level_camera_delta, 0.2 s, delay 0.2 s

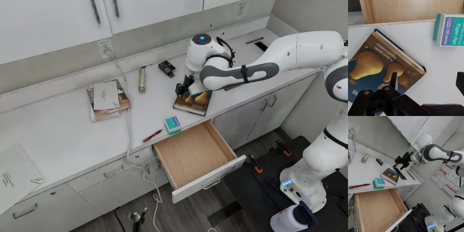R 74 781 705, -8 99 10, -92 -4 -40, 84. Camera 983, 0 80 59, 100 0 0

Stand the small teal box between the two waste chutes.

R429571444489503491503
